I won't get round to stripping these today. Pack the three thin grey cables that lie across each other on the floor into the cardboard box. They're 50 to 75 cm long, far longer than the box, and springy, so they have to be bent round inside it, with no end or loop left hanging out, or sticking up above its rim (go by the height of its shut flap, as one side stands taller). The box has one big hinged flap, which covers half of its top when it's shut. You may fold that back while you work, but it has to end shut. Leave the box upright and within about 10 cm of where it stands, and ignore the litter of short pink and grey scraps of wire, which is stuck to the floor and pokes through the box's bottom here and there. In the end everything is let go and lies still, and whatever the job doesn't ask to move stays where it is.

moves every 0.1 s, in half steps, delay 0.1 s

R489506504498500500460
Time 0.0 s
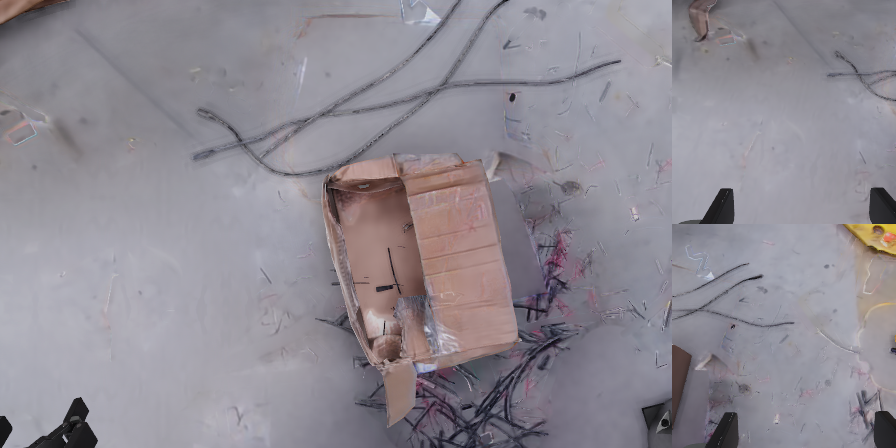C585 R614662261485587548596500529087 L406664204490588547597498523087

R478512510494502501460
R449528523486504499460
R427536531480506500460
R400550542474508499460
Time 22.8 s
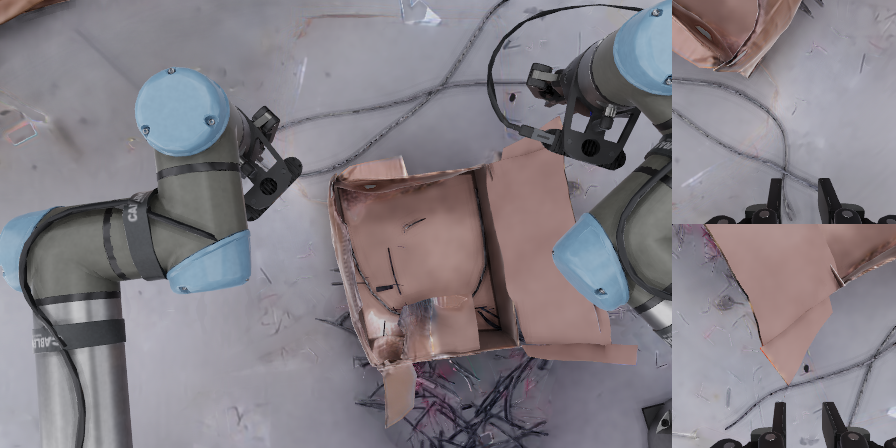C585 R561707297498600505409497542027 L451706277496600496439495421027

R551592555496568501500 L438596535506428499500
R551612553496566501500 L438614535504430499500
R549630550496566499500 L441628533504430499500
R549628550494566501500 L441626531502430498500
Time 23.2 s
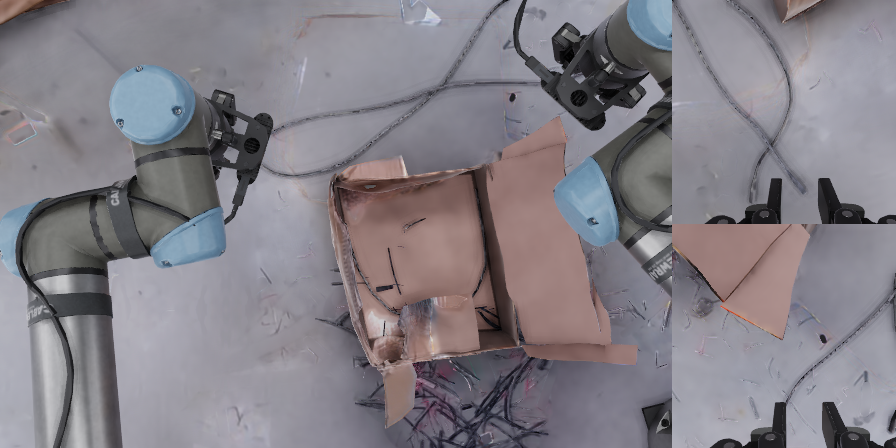C585 R570725307499600503435497576027 L440725284498600498480498402027

R544626545494558499500 L448624529502438498500
R541622541496552499500 L452620525503446496500
R529606528498536500500 L468606518502462498500
R522592521498528500500 L475592512502472498500
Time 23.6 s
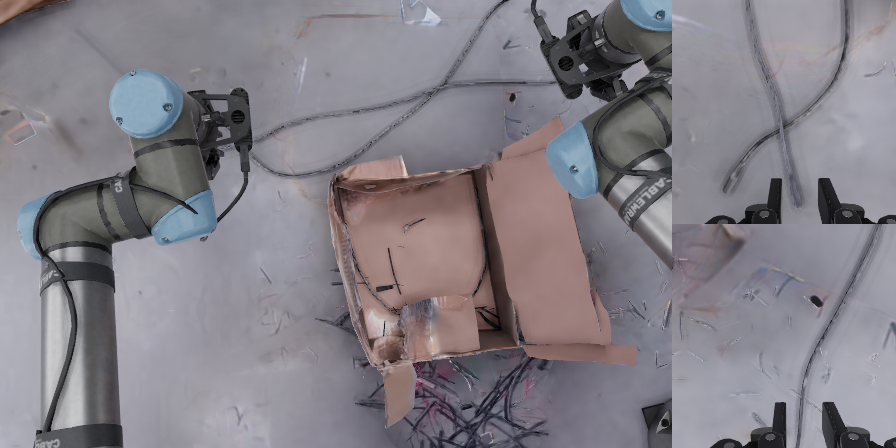C585 R577747314500600500463500593027 L431746289500600500515500401027

R512560511498514500500 L489562506500484500500
R509542506498510500500 L491542502500490500500
R506518501 L498518502
R504510501 L498508502
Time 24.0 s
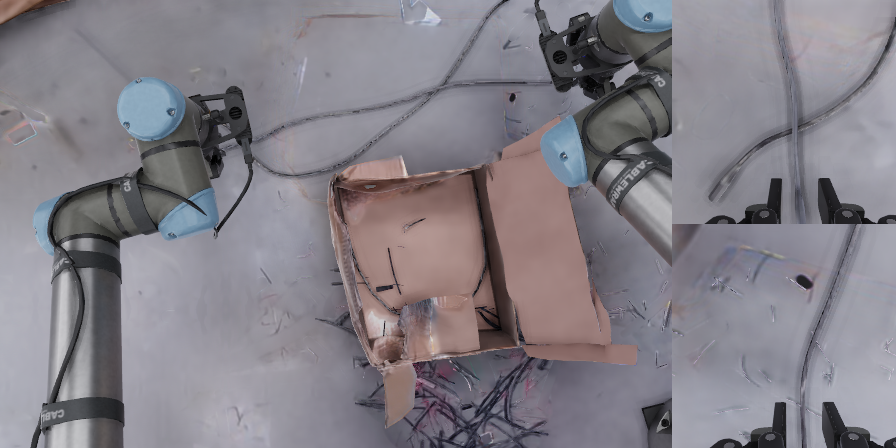C585 R578755316500600499470500595027 L430755289500600500522500403027

R502502498
R502502498
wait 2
R502510500 L500510500
R500520502 L500518500500496500500
R500536502500502500500 L502536500500494500500
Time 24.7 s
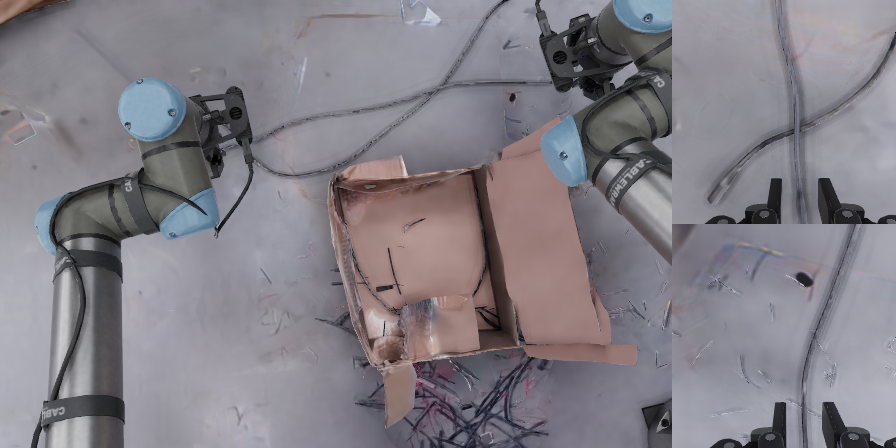C585 R578757316500600499470500595027 L430756290500600500523500403027

R498546502500504500500 L502548498500492500500
R500542502 L502544498
R500532502 L502532498
R500518500 L502518498
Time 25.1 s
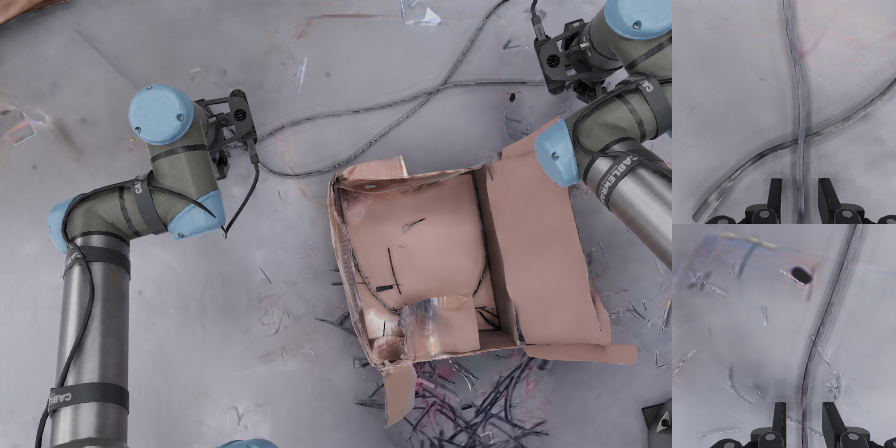C585 R578764316500600500472500596027 L430763290500600500527500404027

R500514498 L502512498
R500506498 L502506498
hold
hold
